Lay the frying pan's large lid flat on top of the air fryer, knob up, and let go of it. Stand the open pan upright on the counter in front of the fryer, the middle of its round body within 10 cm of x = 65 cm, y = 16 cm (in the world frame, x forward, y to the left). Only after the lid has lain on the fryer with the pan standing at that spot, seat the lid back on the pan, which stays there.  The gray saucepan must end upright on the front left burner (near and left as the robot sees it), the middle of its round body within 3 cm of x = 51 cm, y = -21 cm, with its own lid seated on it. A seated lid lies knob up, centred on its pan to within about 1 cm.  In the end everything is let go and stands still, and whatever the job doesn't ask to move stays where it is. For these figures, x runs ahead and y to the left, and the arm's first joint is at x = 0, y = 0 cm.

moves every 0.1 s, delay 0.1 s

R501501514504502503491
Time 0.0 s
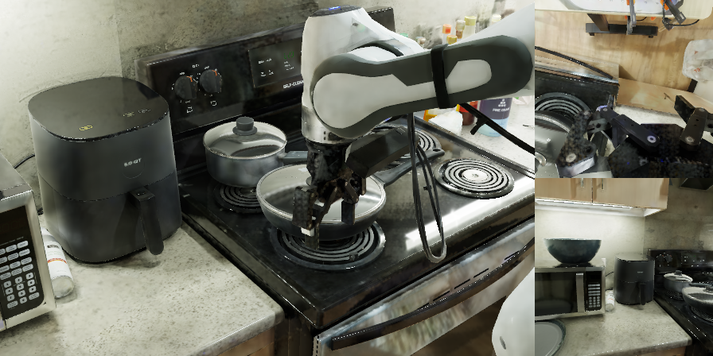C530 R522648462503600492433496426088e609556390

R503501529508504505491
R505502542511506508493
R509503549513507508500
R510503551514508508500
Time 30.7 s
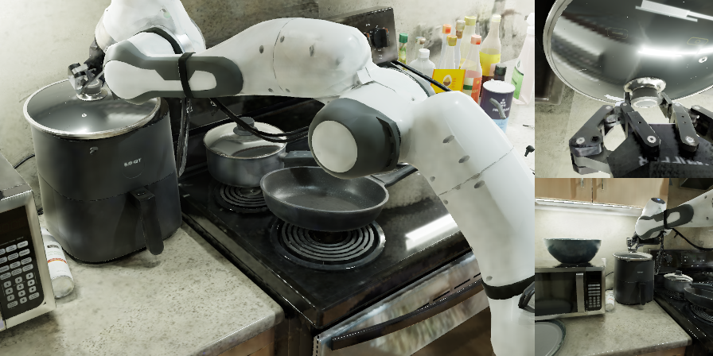C530 R409625561450571550430501428047e534594455

hold
R500500499500500500522
R500500499500500500522
R500500499500500500522
R501503499499500500515
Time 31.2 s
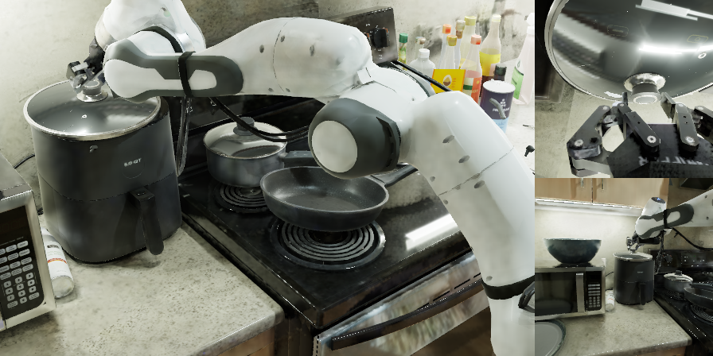C530 R409622561449570550430501428063e534594455

R502509498499499499505
R502511497
R502510498
R501508498
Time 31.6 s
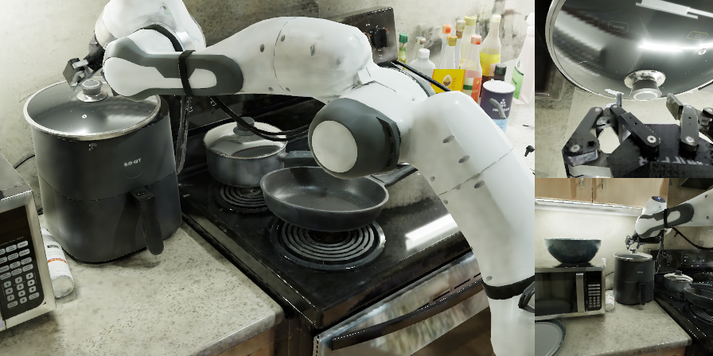C530 R409624561450571550431502428068e534594455

R501504498
hold
hold
R500497499
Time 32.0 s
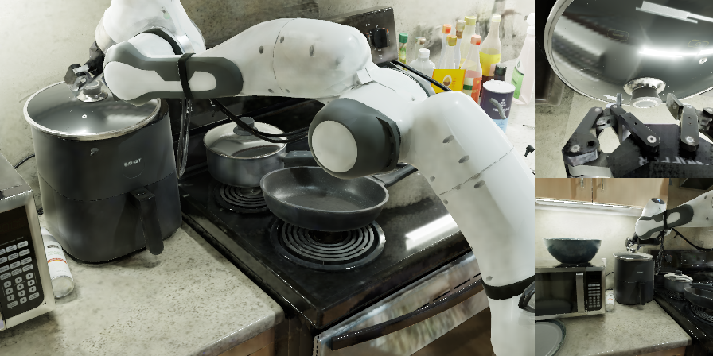C530 R410625561450571549431502428068e534594455

R500497500
R501498500
hold
hold
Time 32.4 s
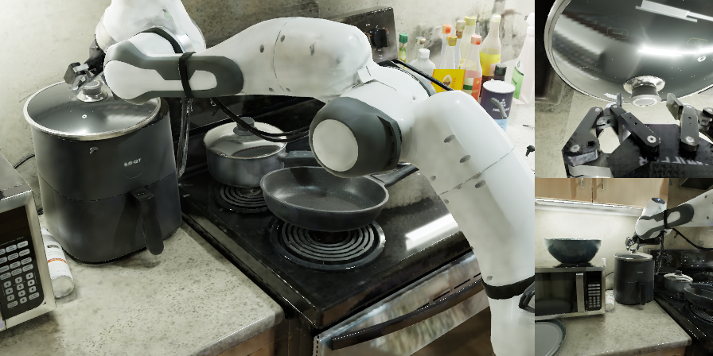C530 R410624561450571550431501428068e534593455

hold
hold
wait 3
R508494492
R517489485
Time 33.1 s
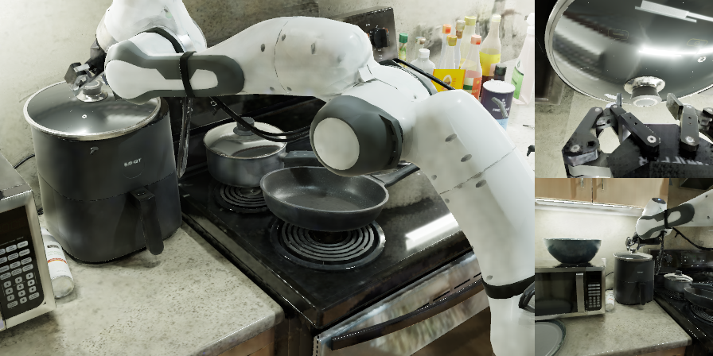C530 R410624561449571549431501428068e535591454

R527485477499501499500
R535484471
R541486468498503496500
R545490467497504495500
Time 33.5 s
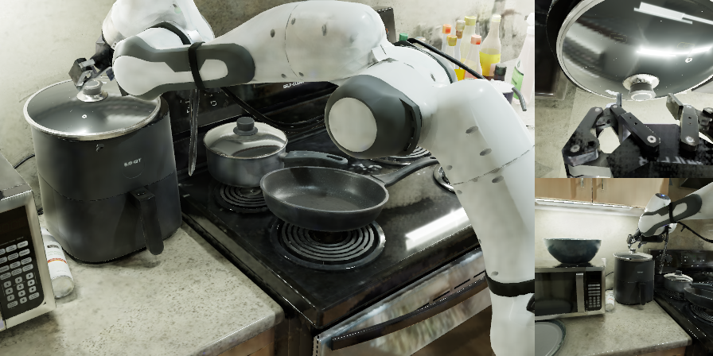C530 R415619555449571549432502427068e541582450

R548494468497506494500
R550497470497507493500
R551499472497508492500
R551500472497508491500
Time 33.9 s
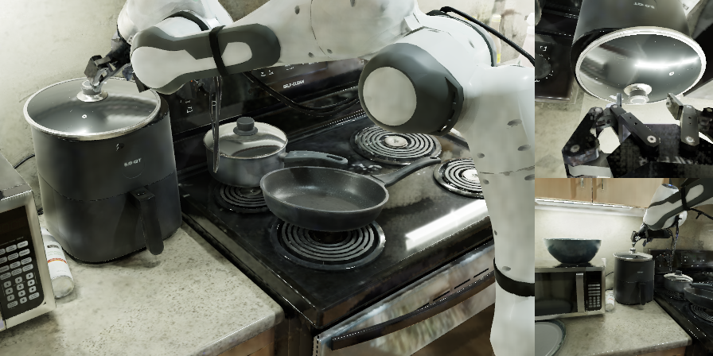C530 R426617546453575548430502428068e549570442

R551501473497508490500
R551500474497508490500
R551502477497509490484
R551504480498509490484
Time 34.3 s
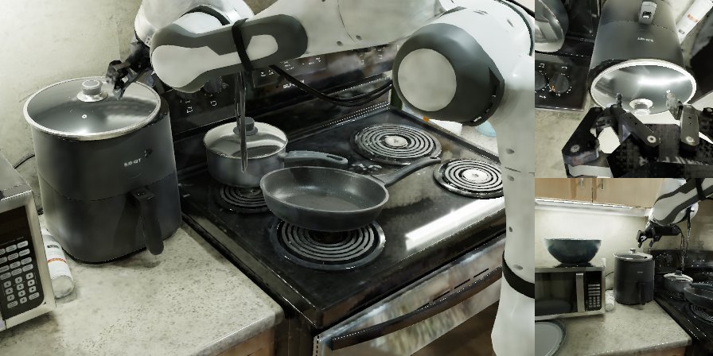C530 R439618538462580546428505431066e557562435

R551507483498509490487
R550510486498509490500
R549513490498509491500
R548515493498509491500
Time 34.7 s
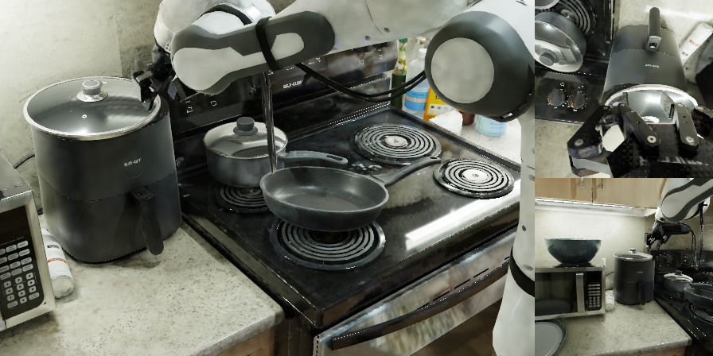C530 R452622532471584545425510434052e563558429

R546518497498509491500
R545519499499508491500
R543521502499508492500
R542521504499508492500
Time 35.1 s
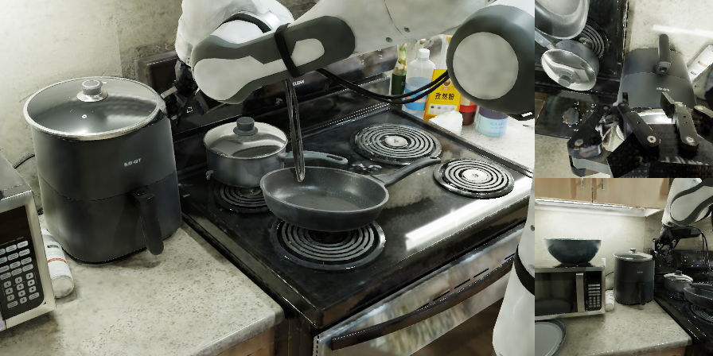C530 R464629530480588543424513437052e568556426

R542522506499508492500
R541521507500508492500
R541520508500508492500
R541520509500508492500
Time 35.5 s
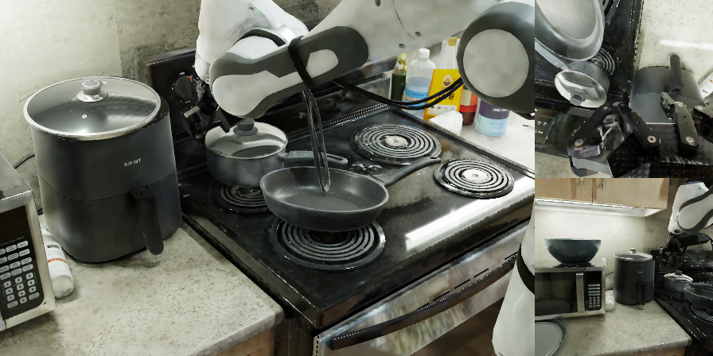C530 R475638529488590541422517439052e570555425

R541519509500509492500
R540519509500509492500
R529510509501507494500
R527508509501507495500
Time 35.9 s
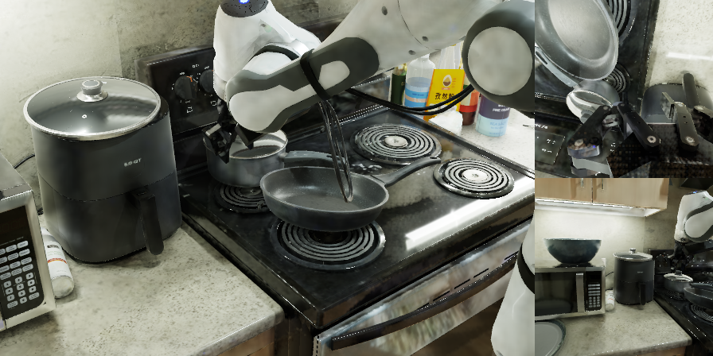C530 R486647529496592539421521442052e572554425

R525506510501506495500
R525506511502506495500
R519502511502506495500
R517500511502506496500
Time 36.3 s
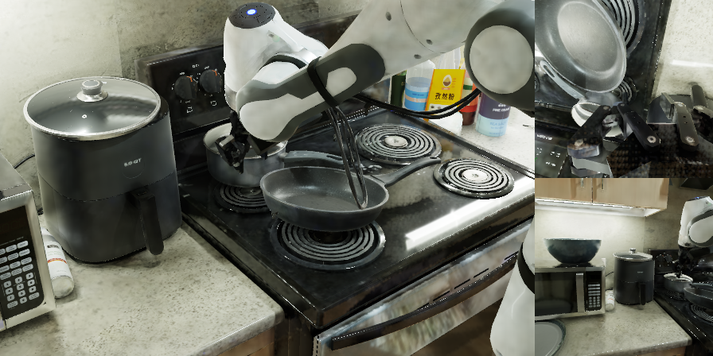C530 R492652529500593537421523443052e572554425

R515498511502506496500
R514498511503505496500
R514497512503505496500
R513497512503505497500
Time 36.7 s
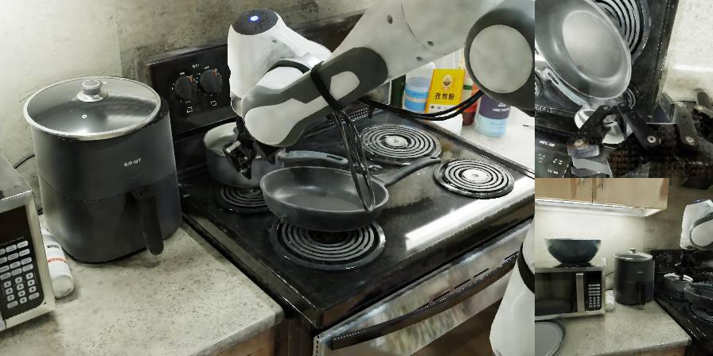C530 R495654529502593536421524444052e572554425

R512496512503505497500
R512496512503505497500
R511495512503505497500
R509493512503505498500
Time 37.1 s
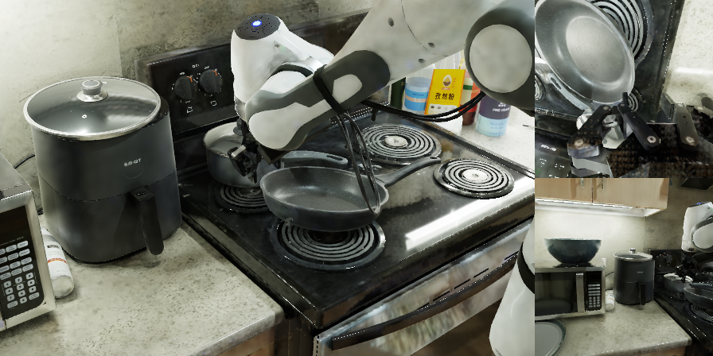C530 R497656529504593536421525444052e573554425

R506492512503505498500
R505490512503504498500
R504490512503504498500
R504490512503504498500
R504490512503504498500
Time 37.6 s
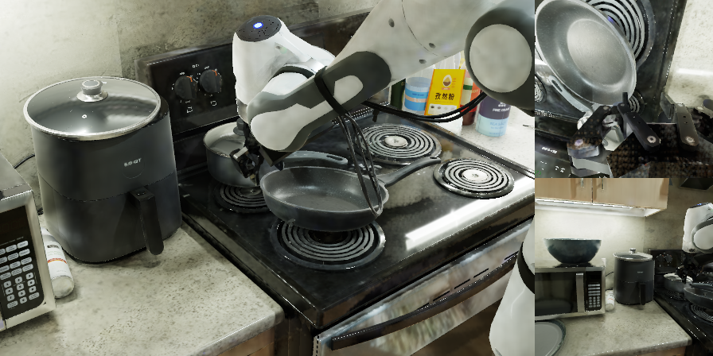C530 R498657529505593536420525445052e573554425

R502490512503504499500
R500492510502503499500
R498496506
R497499503
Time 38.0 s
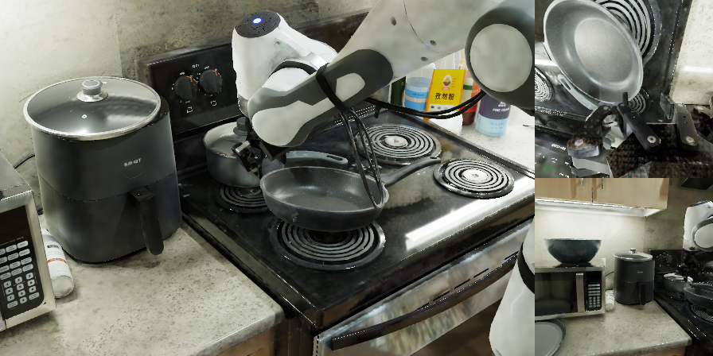C530 R500653531507592538419527449052e573554425

R497502501
R497504500
R497504500
R497503500
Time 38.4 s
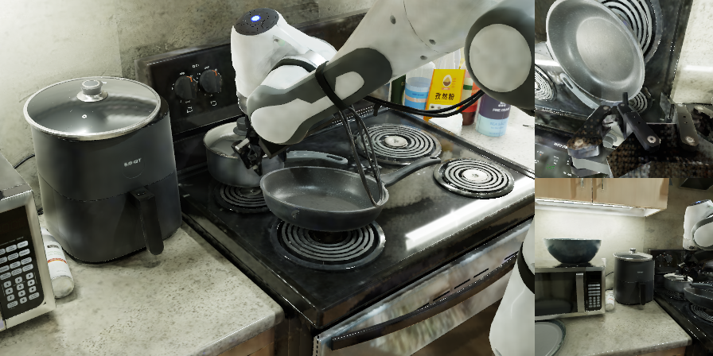C530 R499654532508592538419528449052e573554426

R498502500
hold
hold
hold
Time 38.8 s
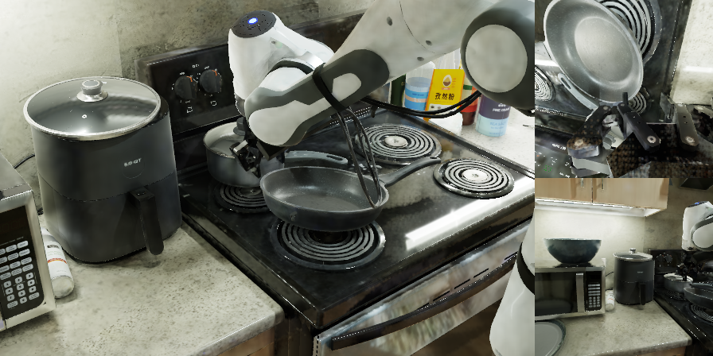C530 R499654532508592538419528449052e572555426

hold
R500512503497500498487
R500524505493501496487
R499535507490502494489
R497542508488502494500
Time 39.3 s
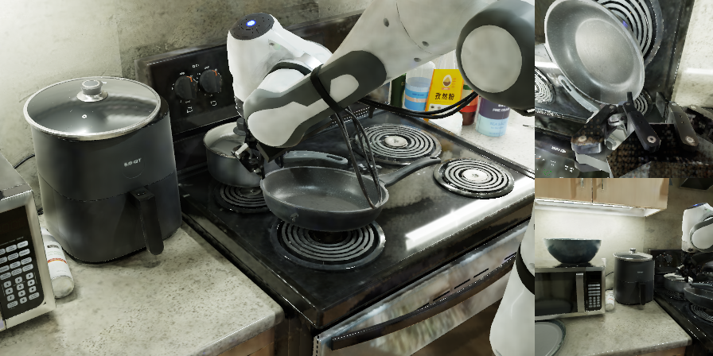C530 R500657532510593536419529449040e570555428

R497545510490501495500
R498543511491500497500
R499532509494499499500
R500526508495499500500
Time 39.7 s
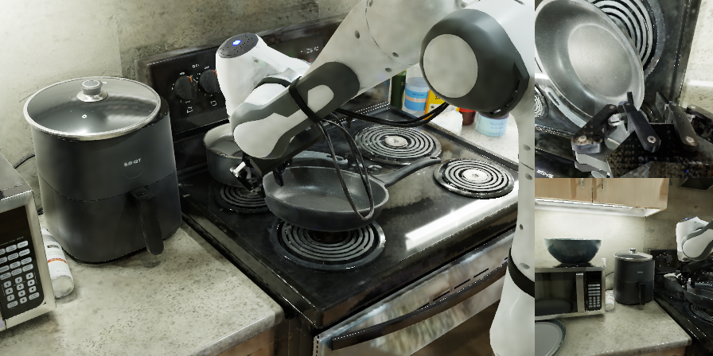C530 R500671535518594528419530449040e563560435

R499520507497498502500
R499518506497498503500
R499517506498498503500
R499514505498498503500
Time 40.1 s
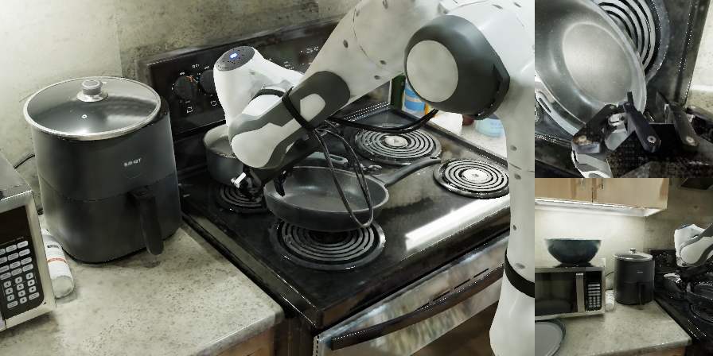C530 R501676536519594527420531449040e560562438

R499512505498498503500
R499511505498498503500
R499511505498498503500
R499512505498498503500
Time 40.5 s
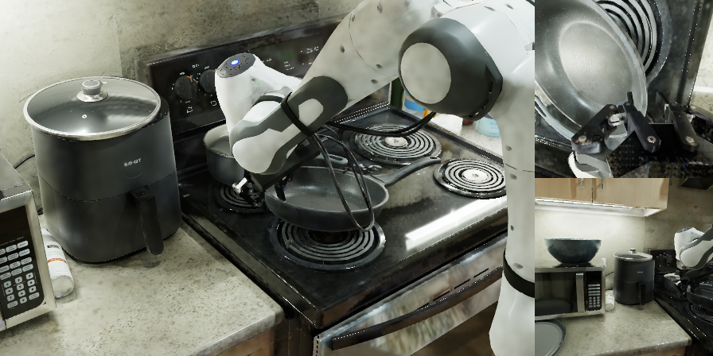C530 R501679537519595526420530449040e559563439

R499512505498498504500
R499509505498498504500
R498506504499498503500
R498504503498498503500
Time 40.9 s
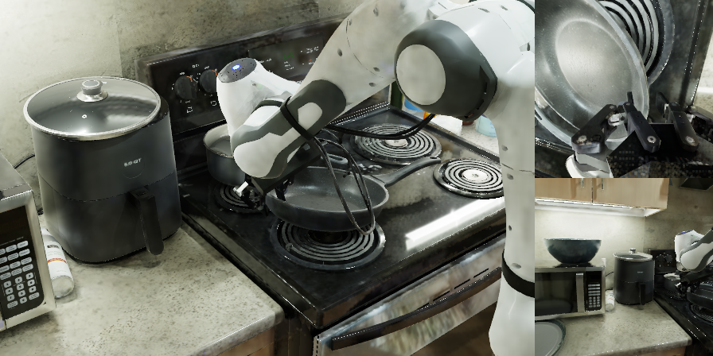C530 R502681537519595526420530449040e558564440

R497503502499498503500
R497502502499498503500
R498502502498498503500
R499503501498499503500
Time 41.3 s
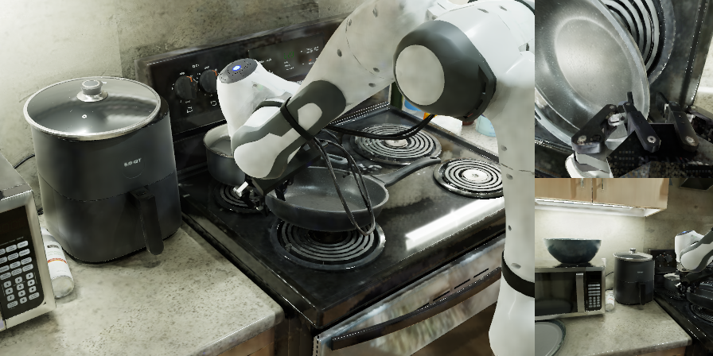C530 R501681538518595526420530448040e558564441

R499502500
R499502499
R498501497
R498501497
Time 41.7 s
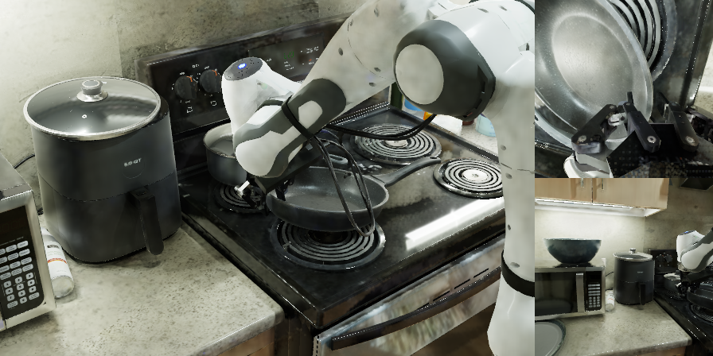C530 R501682539516595525420527447040e558564441

R499500498
hold
hold
hold
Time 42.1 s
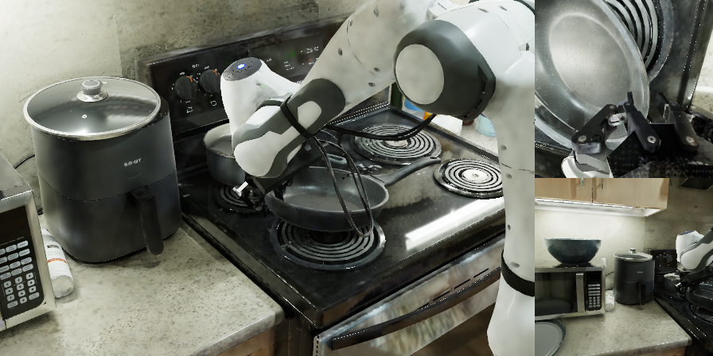C530 R501682538516596525419527447040e558564441

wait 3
R501500499500500500460
R501500499500500500460
R501500499500500500463
R501500499500500500474
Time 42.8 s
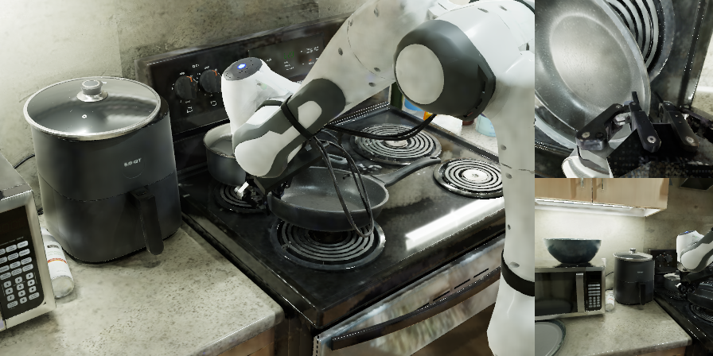C530 R501682538516596525420527447016e558564441

R501499499500500500484
R500499499500499500493
R500498500501499500493
R500497500501500500493
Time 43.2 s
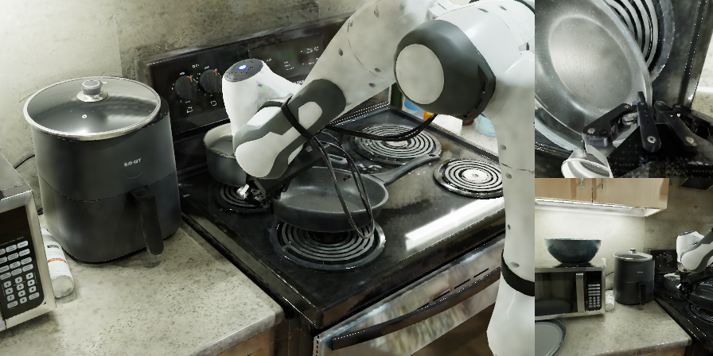C530 R501683538515596525419527447007e558564441

R500497501
R500497501
R500497501
R500497501
R499499493505500498493
R498501486509500496493
R496503476514500494493
R495502468517500493493
R489497462514501495493
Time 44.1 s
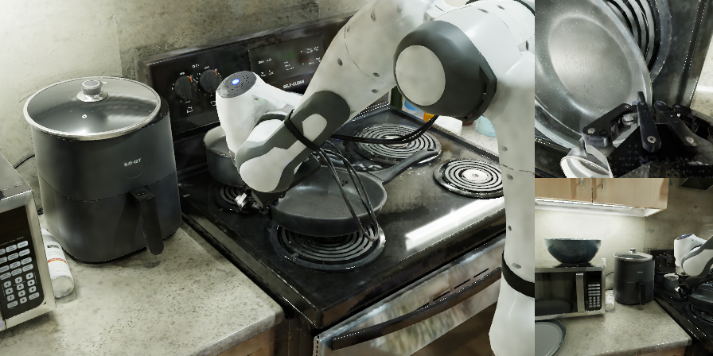C530 R499686533519592534421535449007e557563439

R486491461510501496493
R484483465506501498493
R484477469505501498493
R489465478504502497493
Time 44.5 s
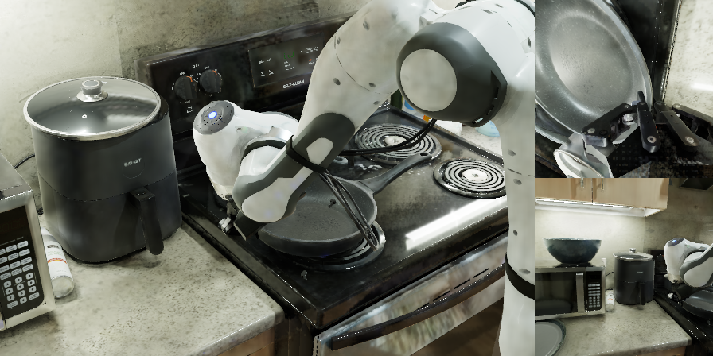C530 R492686521519590539422538451007e557562434

R493455485504502496493
R496447491503502496492
R497442494502502496491
R500453498502502496490
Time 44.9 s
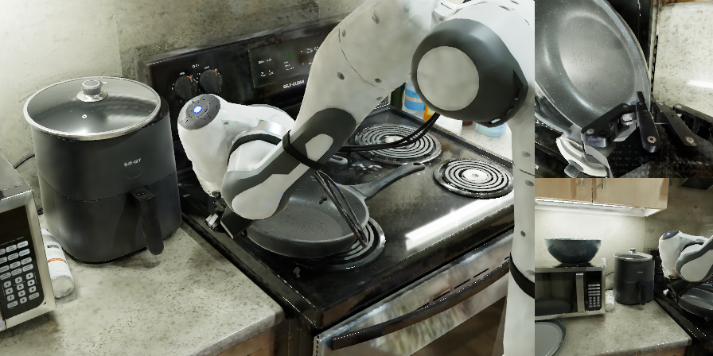C530 R488677516519589541421539452010e559559430

R502467500501501496490
R504480501500500496490
R505488501500500495490
R505490502500500495490
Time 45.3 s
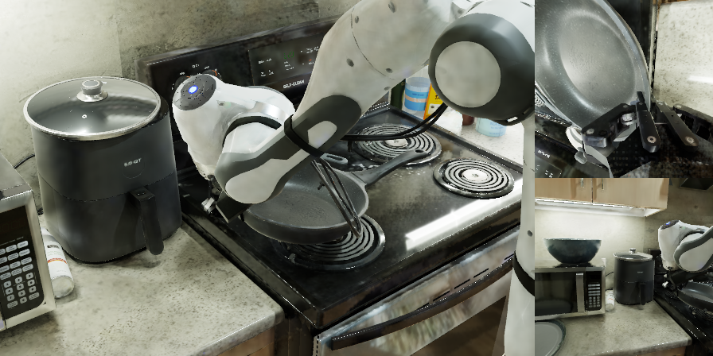C530 R487671515519589542421539453010e562558427

R505490502500500495490
R503490502500500496490
R501491502
R501494501
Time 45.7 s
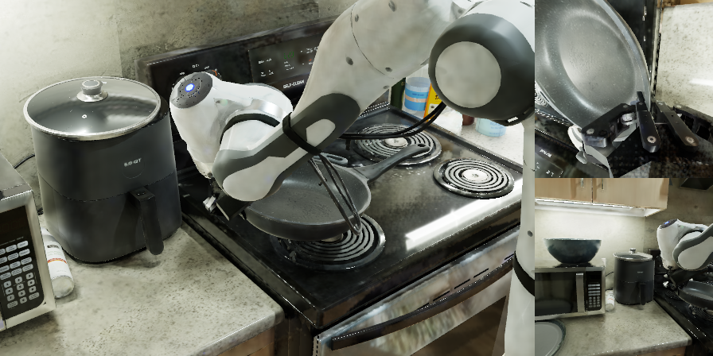C530 R488669516522588541422541453010e562558427

R501498501
hold
R501501500
hold
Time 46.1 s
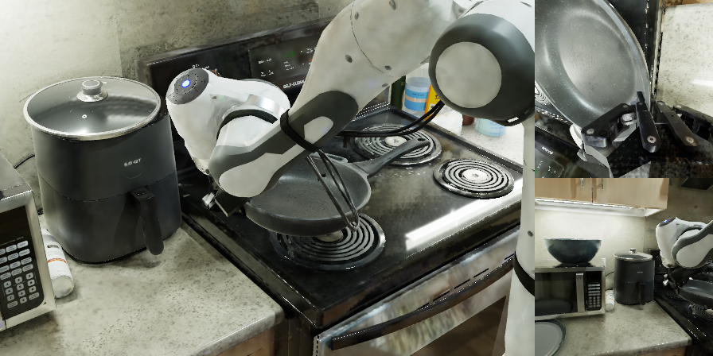C530 R488668516523588541422542453010e561558427

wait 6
R492502489500498500490
R483503478500497500490
R475504468501495500490
R471504462501495499490
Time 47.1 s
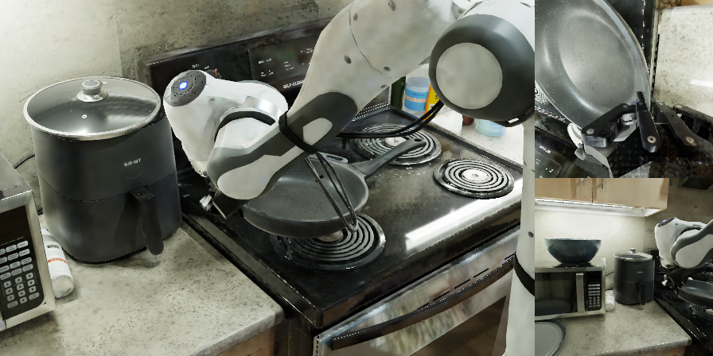C530 R485668512521588542424542450010e561558426

R471504460501495499490
R472503462502496499490
R472503464502496500490
R472504466502497500490
